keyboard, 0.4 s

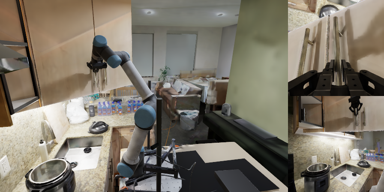R -349 123 1107, -35 64 68, -89 -1 -45, 12. Camera 1042, 0 28 96, 100 0 0

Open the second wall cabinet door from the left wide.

> d28 s32 e3 x12
